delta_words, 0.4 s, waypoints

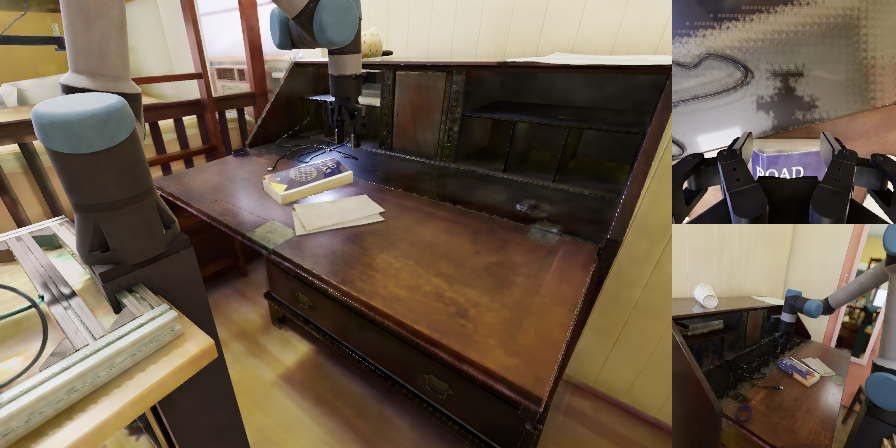R 23 211 817, 2 100 1, 54 0 -84, 60. Camera 297, -1 48 88, 100 3 0

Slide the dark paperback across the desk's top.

R left 2 down 1 near 3 tipnear 1 tipleft 1 open 1
